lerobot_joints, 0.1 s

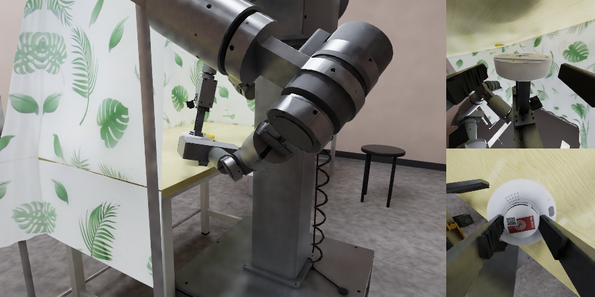R joints 142 -109 -143 -74 27 113 38, 212 77 105, 13 18 -98, 66 -75 -5, 46. L joints -29 -103 125 -108 18 -25 -141, 178 114 78, 78 -63 -1, 62 76 21, 96. Camera -369 835 278, 52 -82 -24, -84 -54 0
{"right_j1.pos": 141.7, "right_j2.pos": -108.7, "right_j3.pos": -142.8, "right_j4.pos": -74.5, "right_j5.pos": 26.9, "right_j6.pos": 112.7, "right_j7.pos": 38.1, "right_grip.pos": 48, "left_j1.pos": -29.3, "left_j2.pos": -103.1, "left_j3.pos": 125.1, "left_j4.pos": -107.6, "left_j5.pos": 17.6, "left_j6.pos": -25.5, "left_j7.pos": -140.5, "left_grip.pos": 100}

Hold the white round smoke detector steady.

{"right_j1.pos": 141.7, "right_j2.pos": -110.8, "right_j3.pos": -143.5, "right_j4.pos": -72.9, "right_j5.pos": 26.2, "right_j6.pos": 112.3, "right_j7.pos": 39.1, "right_grip.pos": 37, "left_j1.pos": -29.3, "left_j2.pos": -103.1, "left_j3.pos": 125.1, "left_j4.pos": -107.6, "left_j5.pos": 17.6, "left_j6.pos": -25.5, "left_j7.pos": -140.5, "left_grip.pos": 100}
